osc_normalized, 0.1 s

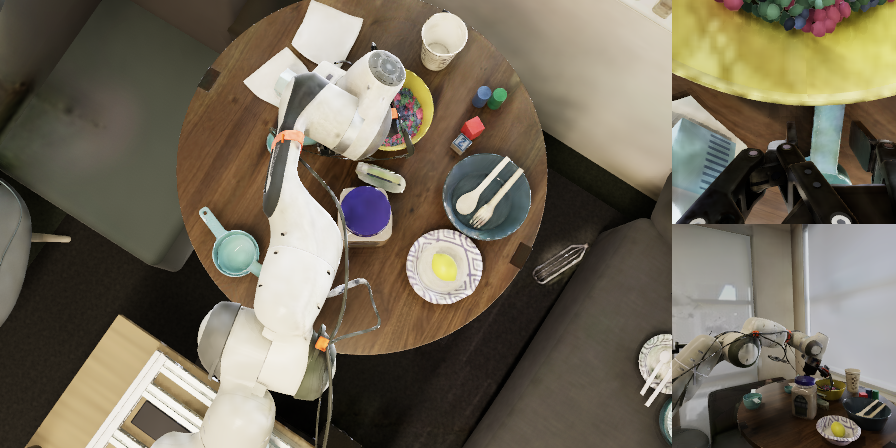R 652 222 26, -27 26 -93, -72 -69 2, 46. Camera 346 -30 1481, 12 8 -99, 55 -83 0

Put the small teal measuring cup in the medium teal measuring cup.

[-0.003, 0.003, -0.009, 0.000, 0.000, 0.000, -0.04]
